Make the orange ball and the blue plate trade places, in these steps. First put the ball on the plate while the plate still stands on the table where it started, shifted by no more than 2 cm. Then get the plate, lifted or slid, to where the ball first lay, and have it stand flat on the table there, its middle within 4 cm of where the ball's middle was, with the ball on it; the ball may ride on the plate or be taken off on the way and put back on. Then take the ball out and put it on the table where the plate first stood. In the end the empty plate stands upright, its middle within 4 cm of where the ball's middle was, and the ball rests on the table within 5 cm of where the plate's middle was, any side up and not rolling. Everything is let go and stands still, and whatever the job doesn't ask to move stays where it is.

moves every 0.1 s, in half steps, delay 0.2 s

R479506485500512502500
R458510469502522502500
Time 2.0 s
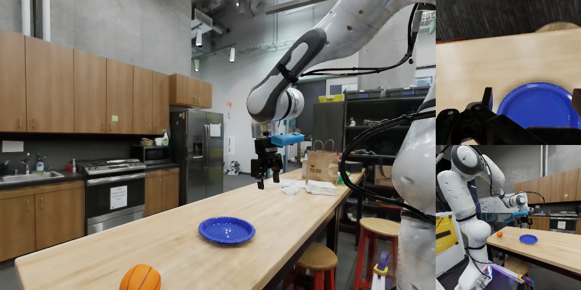C503 R547546428513599500425510434088e591430332

R435516455503530504500
R417518444503532504500
R412520443503532506500
R413520445503534506500
R415520446503534506500
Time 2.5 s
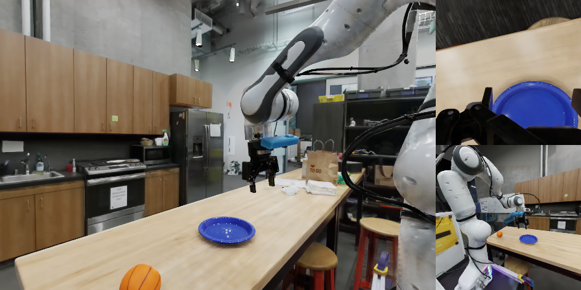C503 R537549420513599499417510446088e589430332

R417520446503534506500
R438516460501526506500
R438518458501528506500
R433518457501530506500
R422520449503534506500
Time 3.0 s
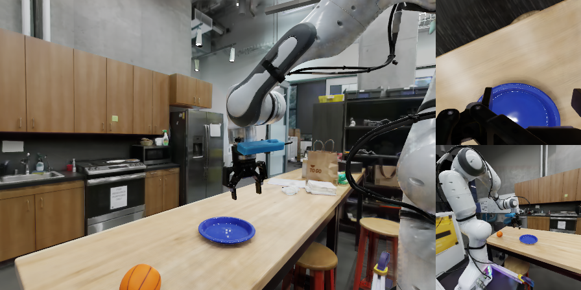C503 R524552411511599498408510461088e586430332

R436516459503526506500
R433518457501528506500
R431518455501530506500
R422520449501534506500
R436516459501528504500
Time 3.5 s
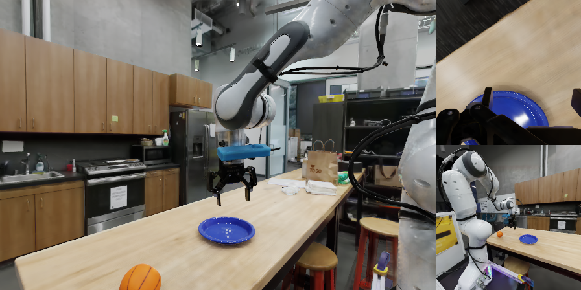C503 R512555403509600498403508477088e583430333

R431516457501528504500
R425514459501532506500
R415516454501534506500
R429512464501528506500
R426514460499528504500
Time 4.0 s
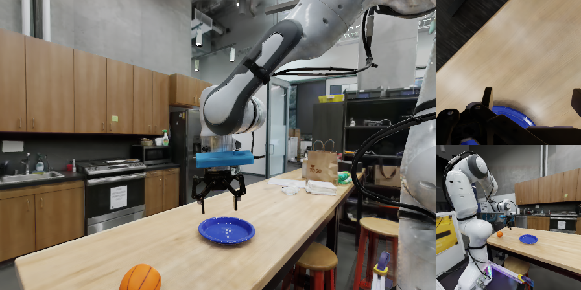C503 R501558393507600499400507495088e579430334

R422514459499530504500
R412516453499534506500
R426514462499528504500
R425516459499528504500
R421516457499530504500
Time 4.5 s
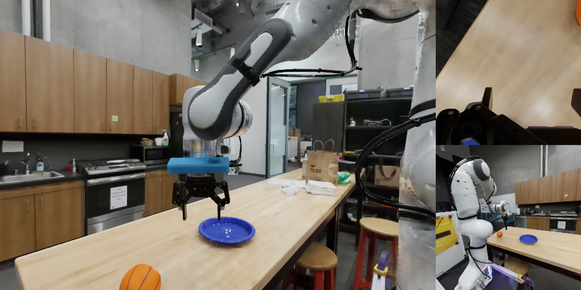C503 R489561385505600499401505511088e574431336

R412518453501532504500
R428514462501524504500
R426516462501524504500
R425516465503524504500
R425514465503526504500
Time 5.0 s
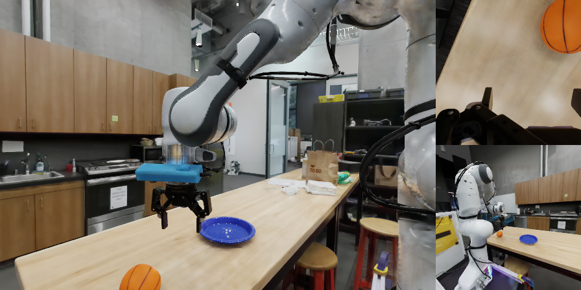C503 R477564376502600498404503526088e568433338

R429514468502522502500
R438512473502520502500
R446510481502518502500
R453510486502516502500
R459508489502512502500
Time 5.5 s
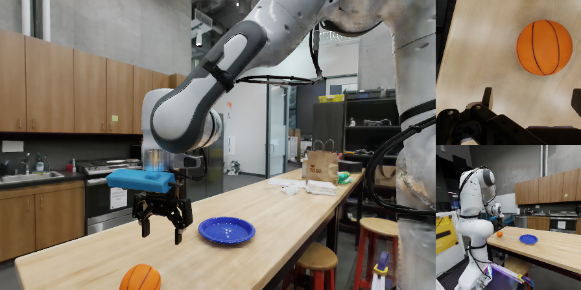C503 R467566369501600498408502539088e562435341

R464506492504510501500
R466504492504510501500
R468502492502510502500
R468502492502508502500
R470502493502508502500
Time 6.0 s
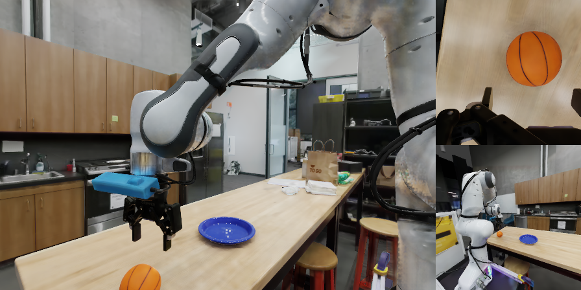C503 R463567367501600499410501544088e559436342

R475502496502506502500
R480502500
R484500503
R486500502
R486498502
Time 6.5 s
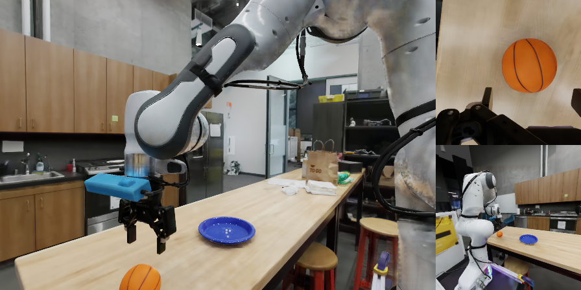C503 R461568365501600499412501547088e557437342

R488500502
R492500499
R496500501
hold
hold
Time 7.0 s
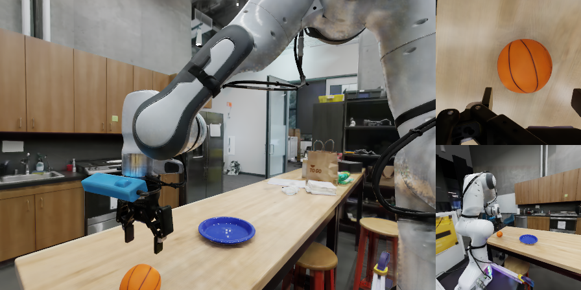C503 R459568366500600500412500548088e556437343

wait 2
R502528498
R501558496
R503582493
R505590493
R507582495
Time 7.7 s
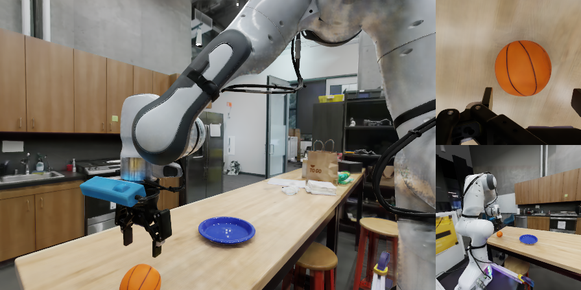C503 R459572365500600500412500547088e554439344

R508566499
R506550501
R507536503
R507528503
R505522503
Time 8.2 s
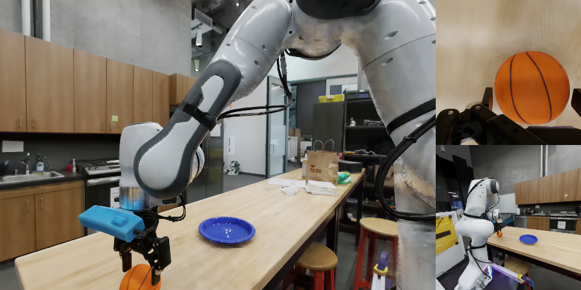C503 R459586364500600499412501547088e547444348

R505520505
R505520505
R505520505
R505518503
R505512503
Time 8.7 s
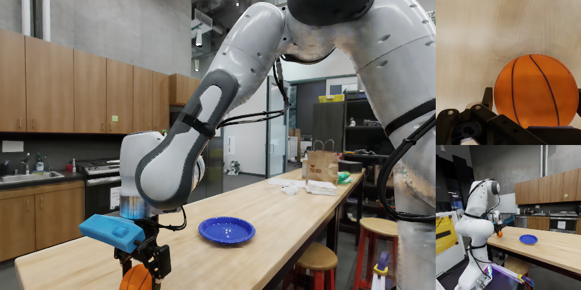C503 R459590364500600499412500547088e544445349

R503508504
R503502506
R503500506
R503500506
R503500506
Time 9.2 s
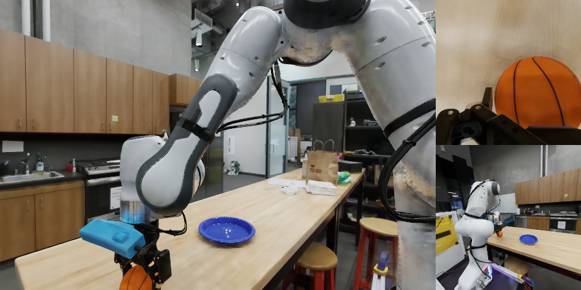C503 R459591364500600499412500547088e543446350

R503500506
hold
hold
hold
hold
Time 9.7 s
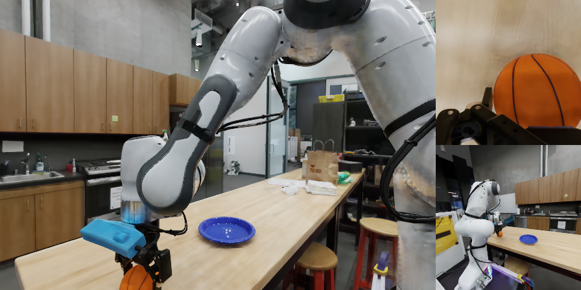C503 R459591365500600500412500548088e543446349

hold
R502498500500500500460
R502498500500500500460
R502498500500500500460
R502498498500500500460
R504474499500500500460
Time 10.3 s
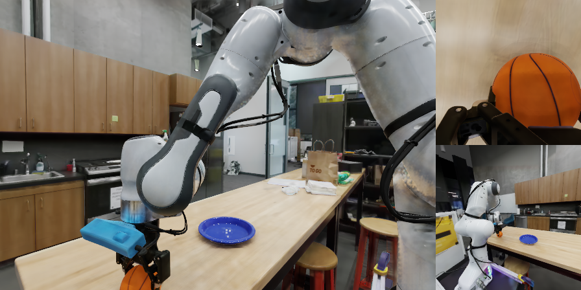C503 R459591365500600500412500548078e544446349

R504450501500500500460
R518416521500500500460
R535388538
R553400558
R565422570497500496490
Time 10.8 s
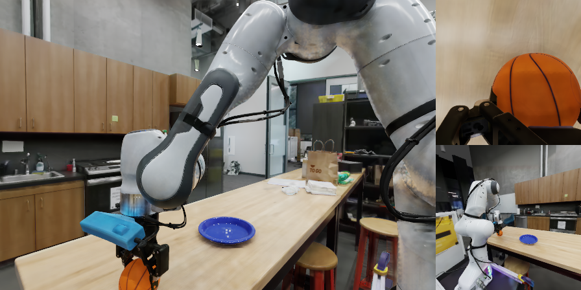C503 R459584368499600502412498548076e547444348

R572450572495500497490
R560474550493500497490
R557486549493498497490
R556490553493498497490
R560490562493498497490
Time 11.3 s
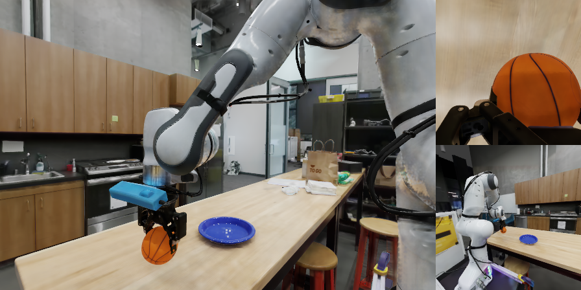C503 R468575382499600503413498550076e556438347

R550490550494498499490
R550490552494498499490
R550488554494498499490
R554488563494498499490
R546488551494498501490
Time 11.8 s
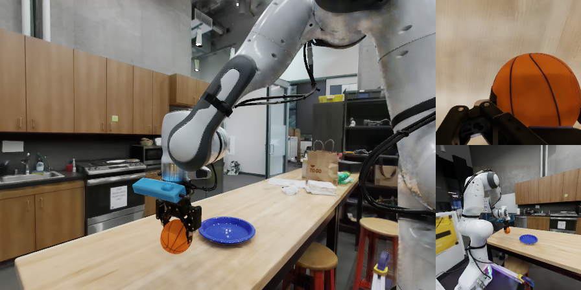C503 R476575394500600503414499551076e559438349

R546490553494498501490
R546490555494498501490
R552490564494498501490
R541490549494498501490
R540488554494498501490
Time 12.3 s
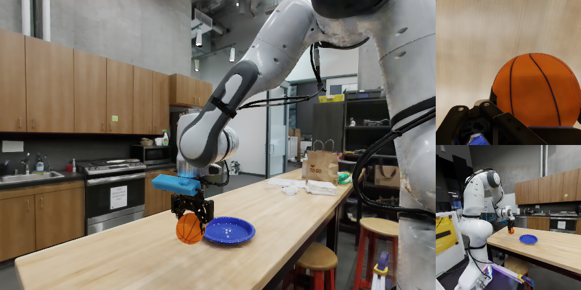C503 R485575407501600503414499552076e561438351

R539488558494496503490
R543488569494498503490
R533488557494498503490
R533490561494498503490
R534494563492498501490
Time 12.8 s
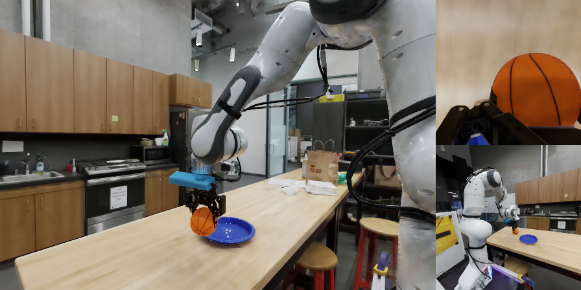C503 R494574419501600503415499552076e563438354

R537496573492498501490
R529500560492496501490
R532504563492496501490
R532508565492498501490
R538510574492498501490
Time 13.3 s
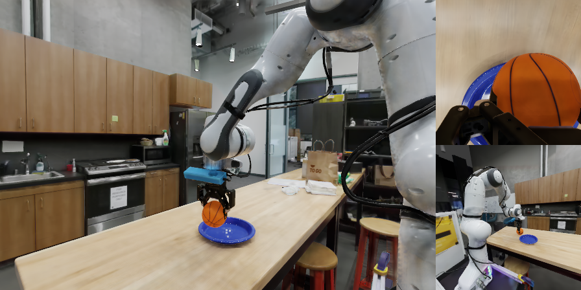C503 R502573431500600504415498553076e564439357

R527508560492498501490
R524526557490498502490
R519540549490496502490
R519548547490496502490
R514548546492496501490
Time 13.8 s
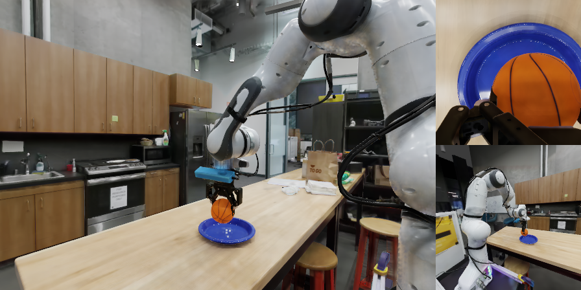C503 R509576443501600503416499554076e564441362

R506534535494498503490
R496532525495498505490
R491530518497496505490
R490530514497496505490
R490528512497496505490
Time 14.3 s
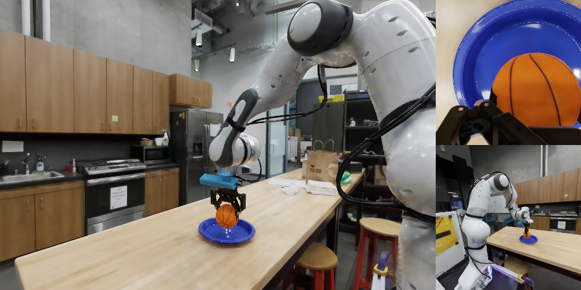C503 R513583447502600502416501554076e561445368

R492526512497496505490
R492524512497498505490
R492522514497498505490
R492522514497498505490
R492516512497498505490
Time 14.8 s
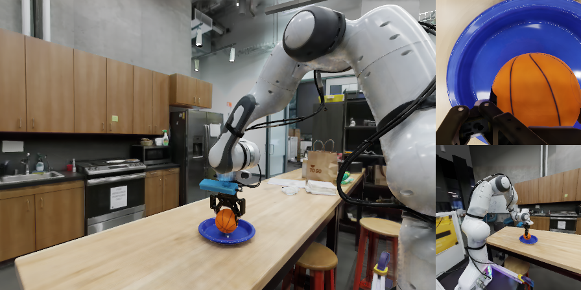C503 R512588448502600501416501554076e560447370

R492512512497498505490
R492506510497498505490
R492504510497498505490
R492502510497498505490
R492502510497498505490
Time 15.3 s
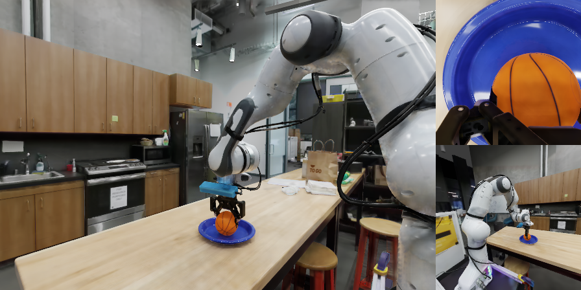C503 R512589448502600501416501554076e559448371

R496502509497498505490
R497504505
hold
R497500496
R497498494
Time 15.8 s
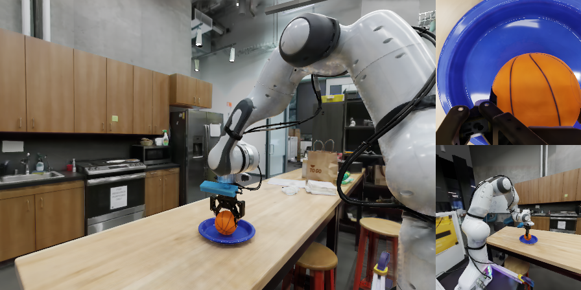C503 R512590450500600501415500553076e559449372

R497498496
R499498496
hold
R504498497
R504498497
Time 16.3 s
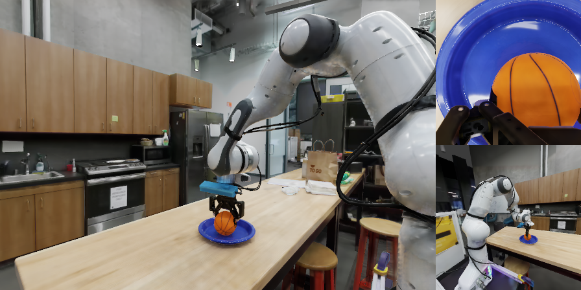C503 R512590449500600500415500553076e559449372

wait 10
R500496500500500500514
R500496500500500500512
R500498500500500500512
R500498500500500500506
R511494514
R519492529
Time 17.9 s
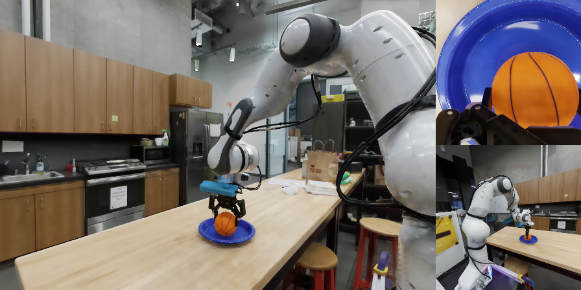C503 R511589449500600500415500553088e560449372

R534486553
R544484573
R538488566
R539494572
R540502576
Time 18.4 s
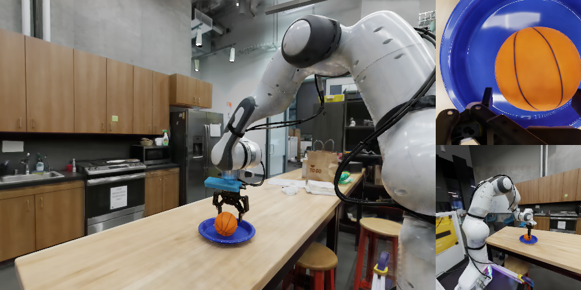C503 R517586456500600500415500553088e562449374

R536510575
R539518580
R537524579
R532526574
R526526564
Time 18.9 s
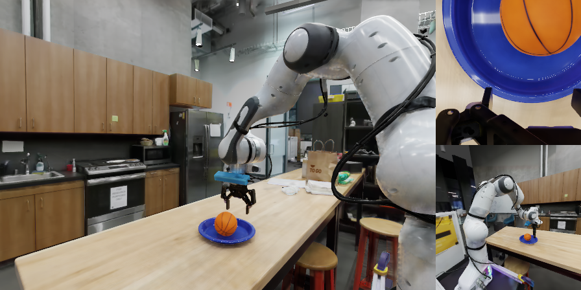C503 R526584468499600500415500553088e564451377

R518526556
R515526548
R511526541
R511526537
R510524535
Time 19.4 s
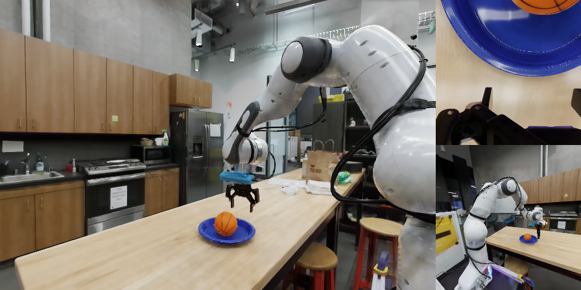C503 R530585475499600500415500553088e565455382

R510524533
R510522533
R510522531
R509520527
R506520521
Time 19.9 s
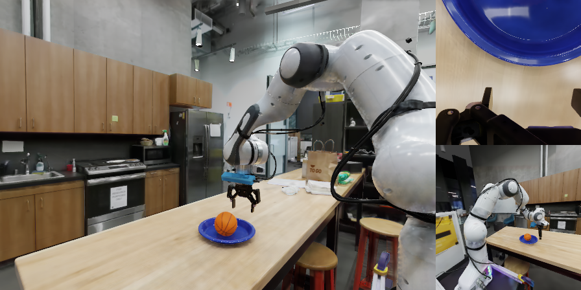C503 R532587478499600500415500553088e565457384

R503518518
R501516516
R501516516
R501516514
R502516512
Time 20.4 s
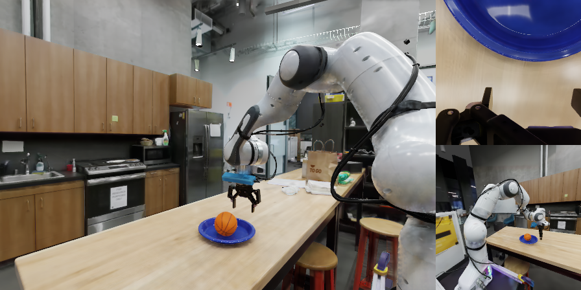C503 R532587480499600500415500553088e565458385

R502512510
R499506506
hold
R498496500
R498496498
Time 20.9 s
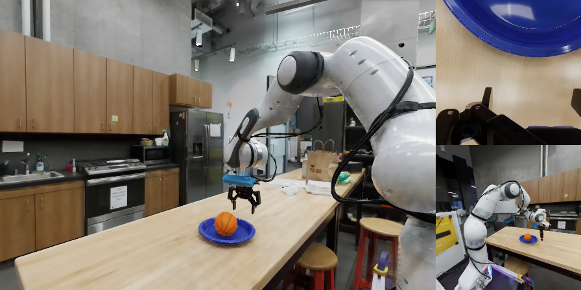C503 R533590482500600500415500553088e564460387

R499496496
R501498496
R501498496
R503498495
R501498496
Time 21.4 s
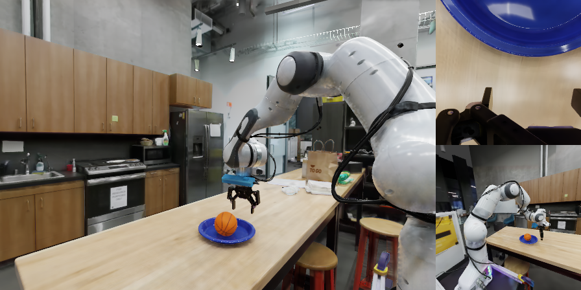C503 R532589481500600500415500553088e564460386

R501498496
R501498496
R501498496
R501498496
R501498496
R501498496
R501498496
R501498496
R497512492
R492528487
R484544478
R475554474
R463548462
R454536449
R446524439504504501500
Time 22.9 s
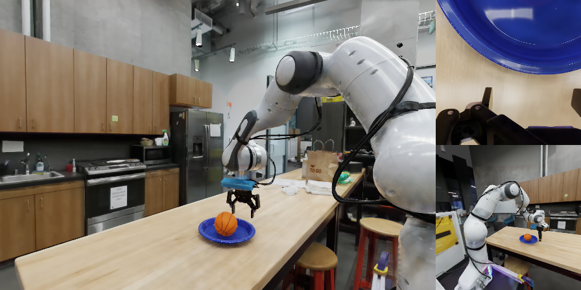C503 R530594476501600498414502551088e562460386

R443512429504504501500
R458500445506504501500
R459494442506504501500
R460494438506504501500
R471496450506504501500
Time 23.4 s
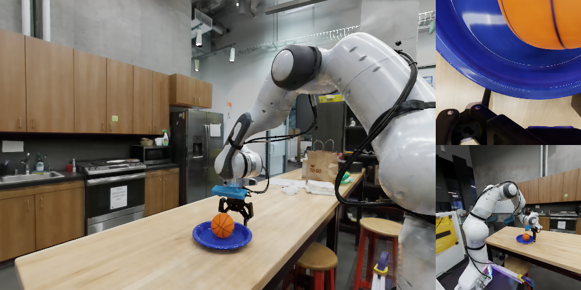C503 R521598463501600498414502551088e558458382

R465496443506504501500
R460498438506504501500
R467498451
R461498444
R459496440
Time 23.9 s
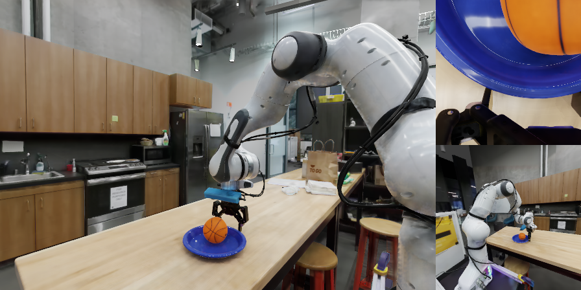C503 R514598451500600498415502552088e556454377

R467496453
R462496446
R459496442
R467498453
R462498448
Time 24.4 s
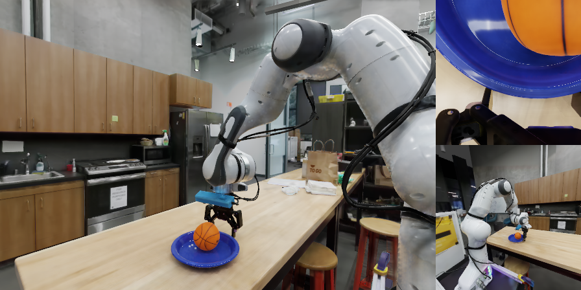C503 R507598439500600497415502552088e554451372

R459498442506500501500
R466496455506500501500
R460496448506500501500
R455496443506502501500
R463496454506502501500
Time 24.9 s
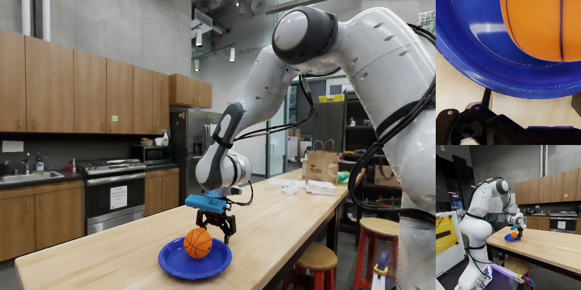C503 R500598428500600497415502552088e552449367

R458498447506500501500
R455498443508500501500
R461498454508500501500
R456498447506500501500
R453496443506502501500
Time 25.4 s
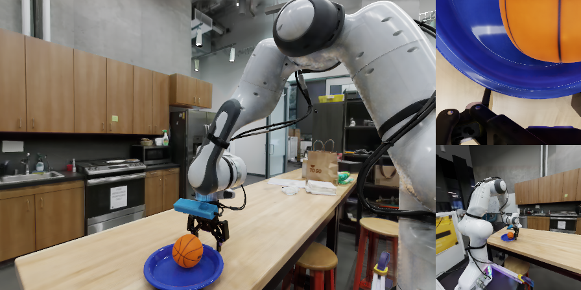C503 R493598416501600497415502552088e550448362

R460496456506502501500
R456498449507500503500
R451498444507500503500
R459498454507500503500
R454498445507500503500
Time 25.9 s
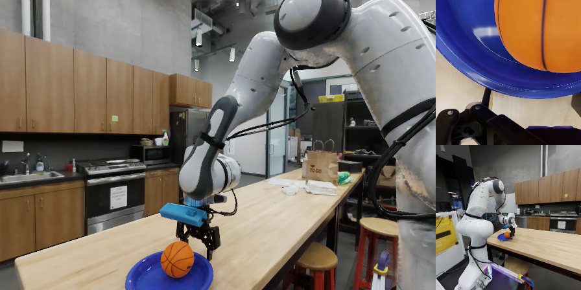C503 R486597405501600497415502552088e547447358

R449498440507500503500
R459498454507500503500
R460498456507500503500
R460498460507502503500
R463498466505502503500
